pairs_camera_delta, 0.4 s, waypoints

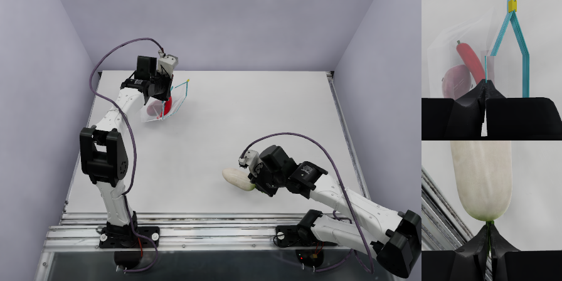R 167 161 908, -44 20 87, 51 -74 43, 5. L -164 -183 1023, 32 -24 92, 90 37 -22, 1. Camera 967, 0 -50 -86

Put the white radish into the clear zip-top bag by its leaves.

R: position x=+0 y=-4 z=-5 rotation rx=+0.1 ry=-0.1 rz=+0.0 grip=-5 | L: position x=+0 y=+0 z=+0 grip=-1
